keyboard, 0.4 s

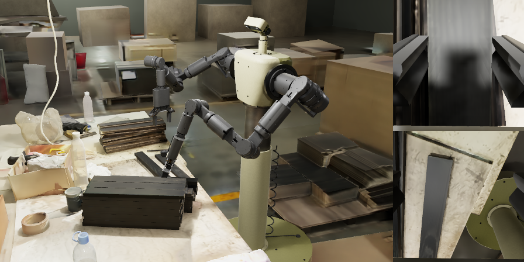R -191 716 2078, 0 100 0, 79 0 61, 77. L -140 781 1542, -35 93 -8, 10 13 99, 47. Camera 903, 0 34 94, 100 0 0

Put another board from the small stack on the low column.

L> f6 s1 z15
